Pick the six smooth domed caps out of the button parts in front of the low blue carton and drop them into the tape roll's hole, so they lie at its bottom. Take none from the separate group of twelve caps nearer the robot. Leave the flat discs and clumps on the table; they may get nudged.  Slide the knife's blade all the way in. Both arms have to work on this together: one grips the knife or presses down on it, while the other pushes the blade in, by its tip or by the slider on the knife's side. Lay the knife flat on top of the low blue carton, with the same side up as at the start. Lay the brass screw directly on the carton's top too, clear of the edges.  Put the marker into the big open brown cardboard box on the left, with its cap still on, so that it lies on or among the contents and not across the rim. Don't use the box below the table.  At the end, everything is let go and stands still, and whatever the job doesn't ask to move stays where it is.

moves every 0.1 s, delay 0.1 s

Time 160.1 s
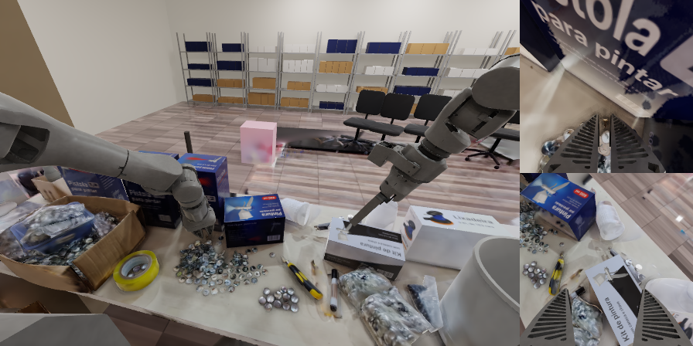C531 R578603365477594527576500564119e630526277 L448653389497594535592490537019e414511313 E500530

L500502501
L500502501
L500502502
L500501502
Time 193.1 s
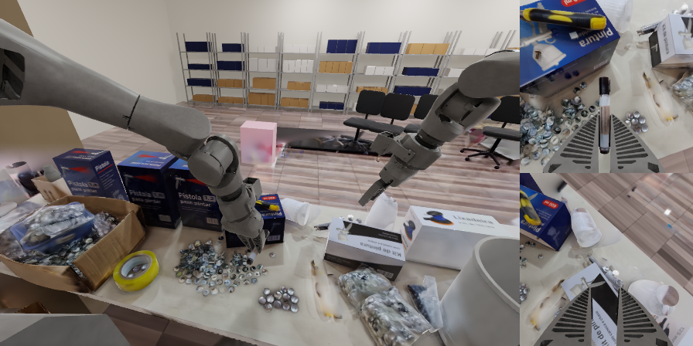C531 R586602380481594529584500555044e627512283 L497624351523596517589487457017e419487310 E500530

L470494504501504501500e484490486
L464494505501504501500e482490484
L477493506
L477493505501501500500
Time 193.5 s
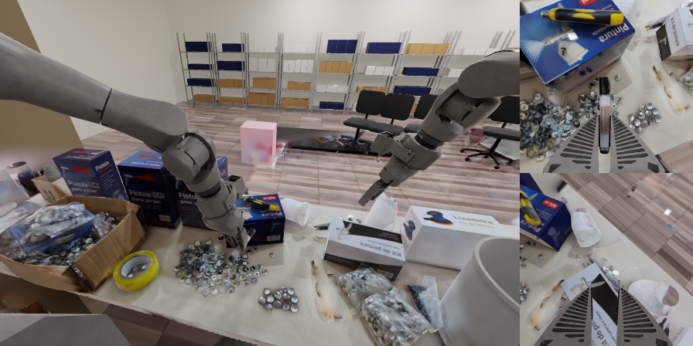C531 R586602380481594529584500555044e627512283 L484623352522596517587489452017e412485304 E500530

L470494504500503501500
L464493505500503501500
L475494505
L476494504501502500500
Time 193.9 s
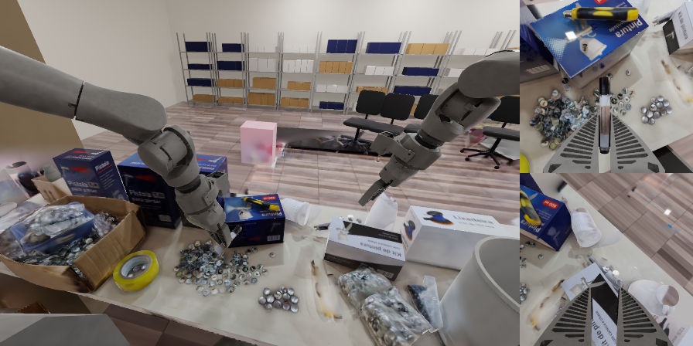C531 R586602380481594529584500555044e627512283 L473621353521596517585490449017e405484299 E500530

L469494505501503501500
L464494505501503501500
L476495505
L476495504500501500500
